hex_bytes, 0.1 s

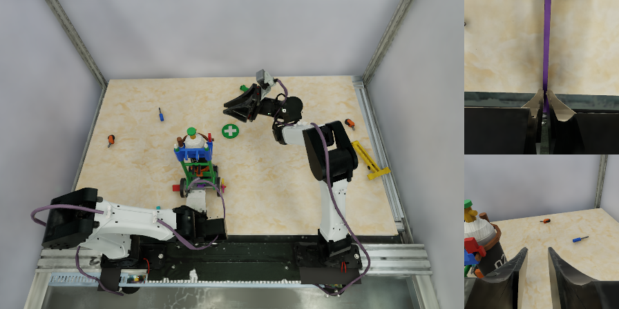R -41 705 572, -96 -26 9, 6 13 99, 23. L -145 925 243, -1 86 50, 100 1 1, 5. Camera 946, -3 87 49, 100 4 0

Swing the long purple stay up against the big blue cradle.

800800800800800800BF68207FE7EF7F68187F7FFF
